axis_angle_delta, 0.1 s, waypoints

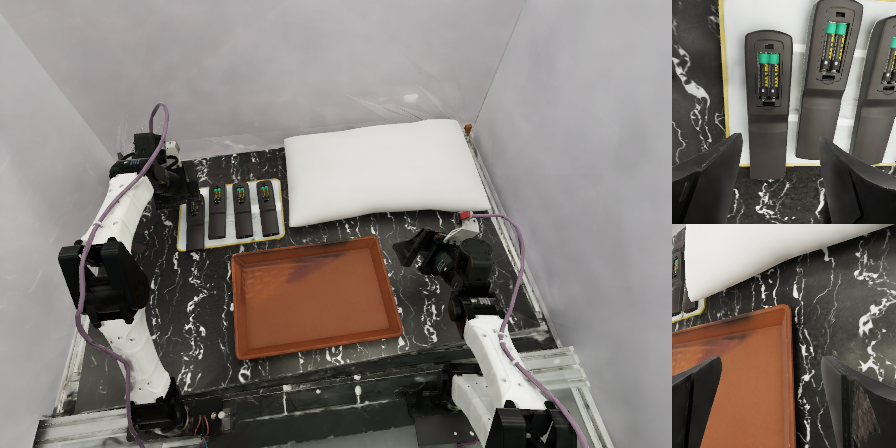R 311 -253 137, 88 30 -36, 6 -84 -55, 82. L 511 311 105, 49 -1 -87, 14 -99 9, 60. Camera -83 -50 917, 52 -3 -85, -8 -100 -1

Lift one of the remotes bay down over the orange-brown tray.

right position: 0.0 -0.1 0.1; gripper: 8.2
left position: 0.5 0.4 -0.5; rotation: 0.90 0.18 -0.39 3.5
